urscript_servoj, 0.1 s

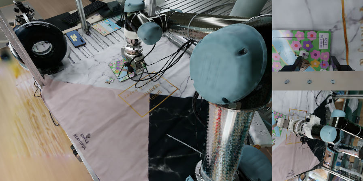R joints -12 -68 92 -115 -90 86, 628 -24 17, 3 -1 -100, -99 15 -3, 60. Camera 128 376 696, 46 -39 -80, -63 -78 3
servoj([-0.2168, -1.1845, 1.6069, -2.0081, -1.5680, 1.5076])
rq_move(116)

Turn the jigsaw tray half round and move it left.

servoj([-0.2169, -1.1808, 1.6122, -2.0169, -1.5680, 1.5072])
rq_move(117)
